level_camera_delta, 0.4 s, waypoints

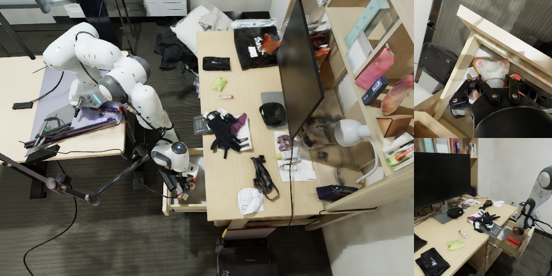R -116 1416 400, -3 97 -26, -54 20 82, 62. Camera 1275, 1 90 44, 100 -1 0

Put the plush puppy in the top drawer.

R517526493500500497460
